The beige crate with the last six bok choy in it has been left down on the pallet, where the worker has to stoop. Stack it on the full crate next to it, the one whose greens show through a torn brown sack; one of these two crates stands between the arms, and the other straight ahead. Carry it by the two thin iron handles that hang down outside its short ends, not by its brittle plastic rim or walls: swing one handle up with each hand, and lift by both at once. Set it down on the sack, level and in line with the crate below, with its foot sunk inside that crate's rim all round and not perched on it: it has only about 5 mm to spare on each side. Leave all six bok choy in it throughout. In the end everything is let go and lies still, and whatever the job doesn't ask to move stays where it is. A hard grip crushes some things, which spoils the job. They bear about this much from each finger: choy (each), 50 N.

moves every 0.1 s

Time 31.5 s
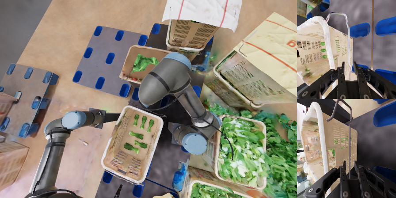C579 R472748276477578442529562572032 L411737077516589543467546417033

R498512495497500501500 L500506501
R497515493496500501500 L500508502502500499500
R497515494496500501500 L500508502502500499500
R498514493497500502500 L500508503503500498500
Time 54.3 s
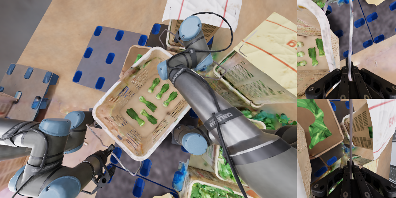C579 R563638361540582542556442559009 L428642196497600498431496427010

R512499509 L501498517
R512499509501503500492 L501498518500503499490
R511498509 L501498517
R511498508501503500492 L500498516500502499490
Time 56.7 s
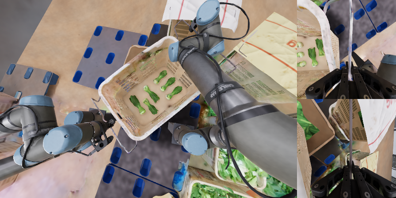C579 R586638371547582534566442549009 L425641232497600498420496441010

R510498505501503500492 L499497517501502499490
R510498505501503499492 L499498517500502499490
R510498505500503499492 L500498517
R509499504 L499498516500503499490
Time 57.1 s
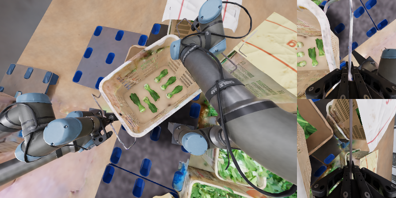C579 R589638372548581533567442546009 L424641238497600498418496443010

R509498504501503500492 L499498516
R509498504 L498498517500503499490
R509498504501503500492 L499498518501502499490
R509498504500503499492 L499498517501503499490
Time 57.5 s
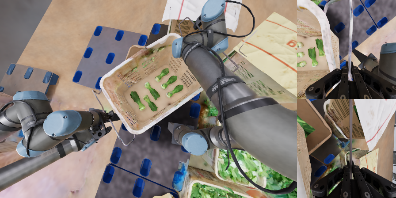C579 R592638372548582532569442544009 L423641244496600498416496446010

R509498504500503499492 L499498517
R509498504501503499492 L499498518500503499490
R509498503 L499498517
R508499503501503500492 L499498516500503499490
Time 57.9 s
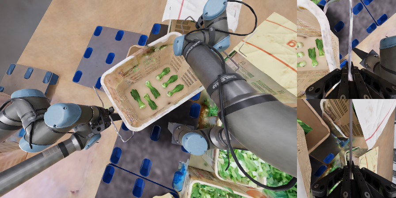C579 R595638373550581530570442542009 L422641249496600498415496448010

R508498503500503500492 L499498516
R508499503500503500492 L498498517501503499490
R508498502501503499492 L498498518
R508499502501503499492 L498498518501503499490
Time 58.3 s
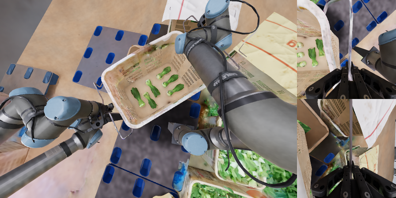C579 R597638373550582528571442540009 L421641255496600498413496451010

R509498503501503499492 L499498518501503499490
R509499502500503500492 L499498517501503499490
R508498502 L499498517
R508498502501503499492 L498498517500502499490
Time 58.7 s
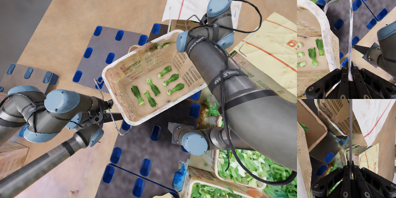C579 R600638373551582526573443538009 L419641261496600498412496454010

R508498502501503499492 L498498517500503499490
R508498501501504499492 L498497518501503499490
R508498501501503499492 L499497518501503499490
R508498501501503499492 L498497518
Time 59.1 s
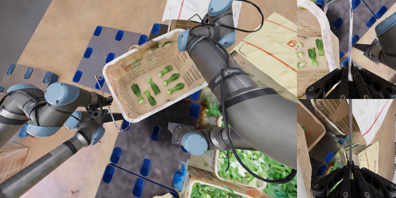C579 R602638373552582525574442535009 L418642266496600498410496457010

R508498501500503499492 L499497518501503499490
R508498501500503500492 L499497518
R508498501501503500492 L499497518501503499490
R507499501501503499492 L498497518501503499490
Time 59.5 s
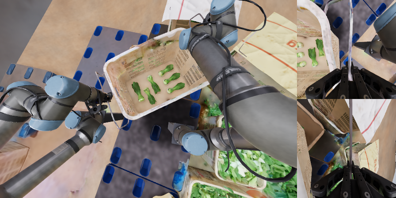C579 R605638372553582523575442532009 L417642273496600498408496460010

R506499501501503499492 L498497517501503499490
R506498500500503499492 L498497518501503499490
R507498500 L498497518
R506498500501503499492 L498497518501503499490
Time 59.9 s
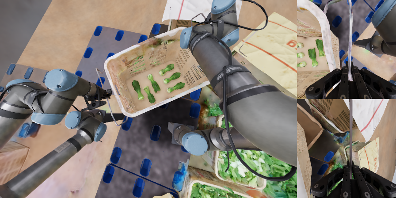C579 R607638372554582521576442530009 L415642278496600498407496463010

R506499500501503499492 L499497518
R507499500501504499492 L498497518501503500490
R506499500 L498497518501502500490
R505498500500503500492 L498497518501503499490
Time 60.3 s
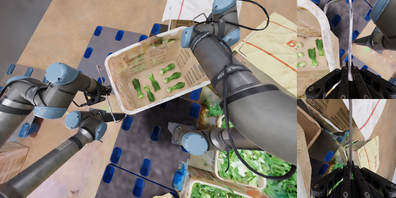C579 R608638371555581519577442527009 L414642284496600498406495466010

R505498500 L498497518501503499490
R506498499500503499492 L498497518501503499490
R505499499501503499492 L498497518
R505499499501504499492 L498497519501502499490
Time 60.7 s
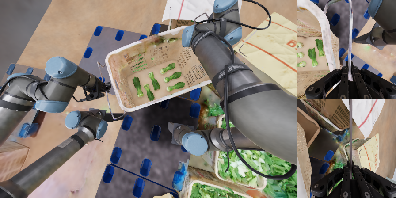C579 R610638370555581518577442525009 L413642289496600498405496469010

R505499500501503500492 L498497519501503499490
R505498500500503499492 L498497519501503499490
R505498500500503499492 L498497518501503499490
R505498499501503499492 L498497518
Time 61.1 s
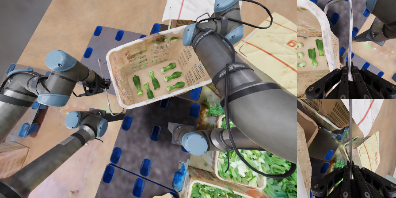C579 R611638369556582515578442522009 L412642295496600498404496472010

R504499499501503500492 L498497518501503499490
R504498499 L498497518501503499490
R504497498500503499492 L498497518501503499490
R504497499501503499492 L498497518501503499490
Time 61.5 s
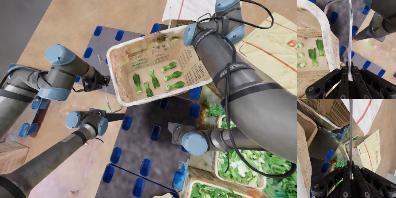C579 R612638368556582513579442520009 L410642301496600498403496476010

R504497499501503499492 L498497519501503500490
R503498500501503499492 L498497519502503500490
R503498499500503499492 L498497518502502500490
R503497499501503499492 L498496518501502499490
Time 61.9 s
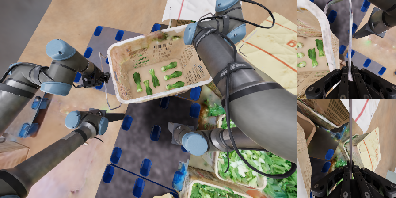C579 R613638367557581512580442517009 L409642306496600498402496479010

R502498499501503500492 L498496518501503499490
R502498499 L498497519501503499490
R502498498500503499492 L498497518501503499490
R502497499500503499492 L498497519
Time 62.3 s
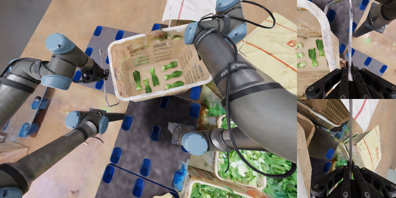C579 R614638365557582509580442514009 L408642313496600498402496483010

R502497498501503499492 L499496518501503499490
R502498499501503500492 L498497519502503499490
R502499499 L498497518502503499490
R501497499500503499492 L498497518501502499490
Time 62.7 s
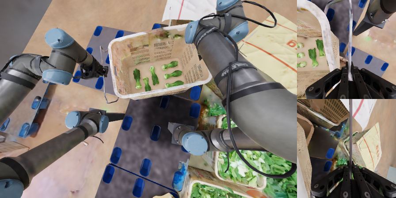C579 R614638364557582508581442511009 L406642319496600499401496486010

R501498499 L498497518501503500490
R501498499501503499492 L498496519501503500490
R500498499501503500492 L498497519501503499490
R500498499501503500492 L498496519
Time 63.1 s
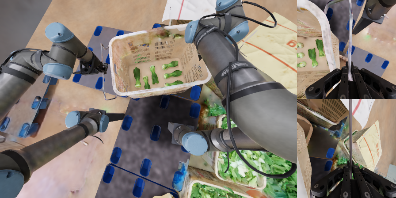C579 R614638363558581506581442509009 L405642324496600499401496489010

R501497499500503499492 L499497518501503499490
R501497499 L499496518502503500490
R501497499501503499492 L499497518502503500490
R499499499 L498497518501502499490
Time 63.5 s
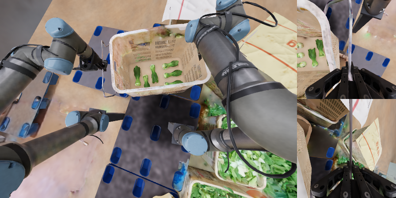C579 R614638362558581504581442506009 L404642330496600499400496493010

R499498499501503500492 L498497519501502499490
R499498499 L498496519501503499490
R499497499500503499492 L498497518501503499490
R499498500500503499492 L498496519501503499490
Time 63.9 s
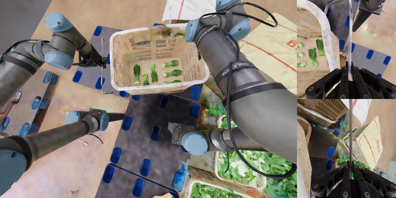C579 R614638361558581502581442503009 L403642336496600499400496496010

R499497500501503499492 L498497519
R499498500501502500492 L498496519501502500490
R499499499501502500492 L498497518501503500490
R499498499500502499492 L498497518501503500490
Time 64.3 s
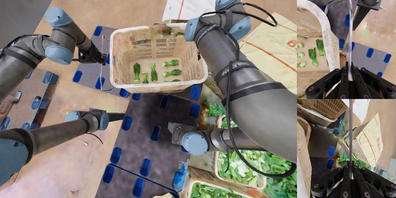C579 R614638360558582500582442501009 L402642342496600499400496499010

R498497500501503499492 L499497518501503499490
R498497501 L498497518
R498498501501503499492 L498496518502503499490
R498498501 L498497518502503500490
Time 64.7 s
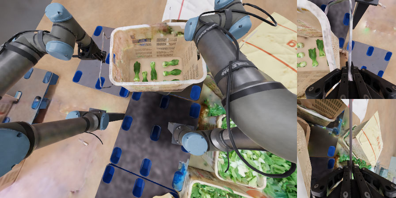C579 R613638359558581498581442498009 L400642348496600499400496502010

R498498500500503499492 L498496519501503500490
R498498500 L498497519501502500490
R498498500500503500492 L498497518501502499490
R497499501 L499497518
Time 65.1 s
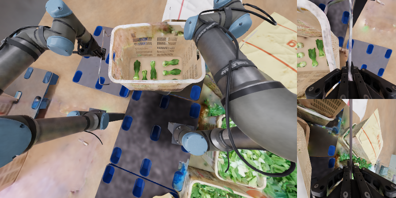C579 R612638358558581496581442495009 L399642354496600499400496505010

R497498501501503500492 L498496519501502499490
R497499501 L499496519501503499490
R497499501501502499492 L498497518501503499490
R497499501501502499492 L499497518501503500490
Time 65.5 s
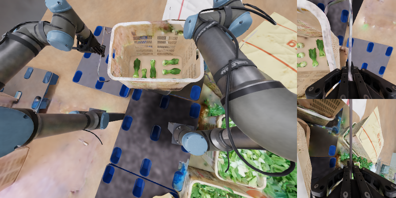C579 R611638358558582495581442493009 L398642360497600499400497508010

R497499501500503499492 L499497518
R497499501 L499496519501503500490
R497498502500502499492 L499497517
R496499501501502499492 L498497517501503499490
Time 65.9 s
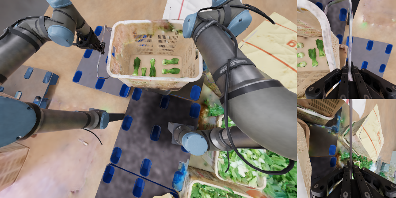C579 R610638357558581493581442491009 L397642365496600499401496511010

R496499501 L498497517
R496499502501502500492 L498496519501503499490
R496499501500502500492 L499496519
R496499501500503499492 L499497518501503500490
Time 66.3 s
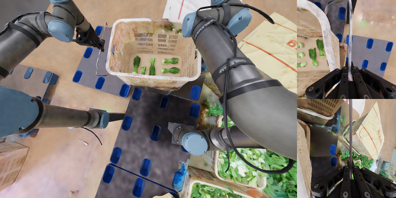C579 R608638357557582491581442488009 L396642371497600499401497514010

R496499501 L499497518
R496499502501502499492 L498497518501503500490
R496498502501502500492 L499496518
R496498502 L499497517501503499490
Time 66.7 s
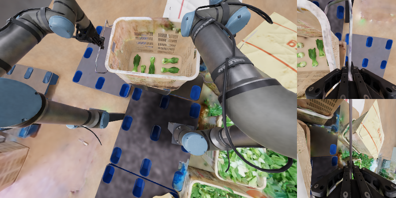C579 R607638356557581490580442485009 L395642377496600500402496517010

R495499502500502499492 L499497518
R495500502500502499492 L498497518501503499490
R495499502500503499492 L499496519
R495499502 L499496518501503500490
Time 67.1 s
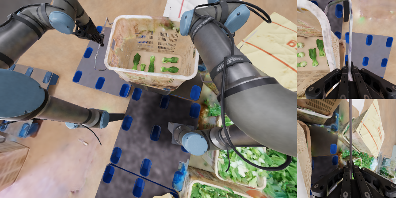C579 R605638356557581488579442483009 L394642383497600500402497520010

R495499502501502499492 L499496518
R495499502501502500492 L498496518501503500490
R495499502 L499497517
R495499502500502500492 L499497516501503499490
